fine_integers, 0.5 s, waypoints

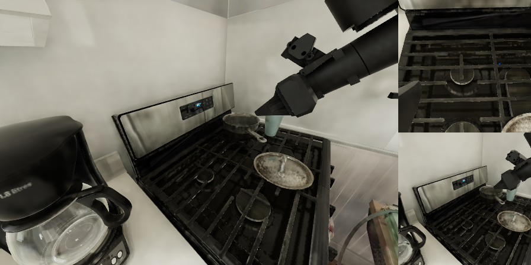R 355 3 316, 78 1 -63, 1 -100 -1, 86. Camera 272 329 415, 60 -64 -47, -74 -67 -5
35516,264,31552,-28213,-138,-13550,8600

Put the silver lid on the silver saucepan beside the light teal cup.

34331,-2883,27854,-28944,4256,-11505,7099
